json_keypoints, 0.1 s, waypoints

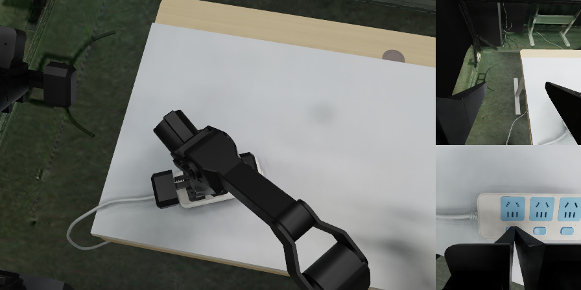R 282 16 47, 15 6 -99, 41 -91 1, 0. L 355 302 285, 77 -2 -64, -2 -100 1, 86. Camera -68 -75 1050, 40 8 -91, 19 -98 0
{"right": {"points": [264.1, 8.1, 165.2, 278.3, 24.8, 46.8, 286.6, 6.6, 46.9]}, "left": {"points": [262.7, 304.2, 361.3, 354.5, 248.8, 285.7, 356.1, 354.8, 284.4]}}

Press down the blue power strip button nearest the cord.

{"right": {"points": [265.1, 7.7, 202.6, 270.8, 43.1, 84.2, 296.0, -11.4, 84.4]}, "left": {"points": [262.7, 304.1, 361.3, 354.4, 248.6, 285.7, 356.2, 354.6, 284.4]}}
